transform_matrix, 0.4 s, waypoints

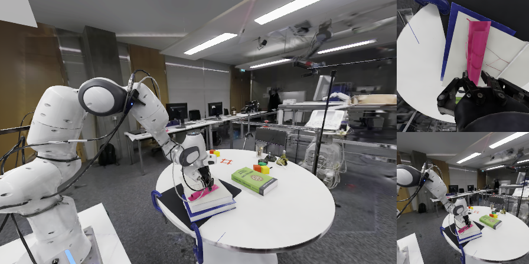R 605 -151 98, 22 -2 -98, 12 99 1, 44. Camera 72 -663 587, 67 71 -21, 72 -69 -5
matrix: -0.969 0.116 0.219 0.605 0.114 0.993 -0.020 -0.151 -0.220 0.006 -0.975 0.098; gripper: 0.044

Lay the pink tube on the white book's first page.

matrix: -0.969 0.117 0.218 0.594 0.114 0.993 -0.023 -0.148 -0.219 0.003 -0.976 0.163; gripper: 0.070
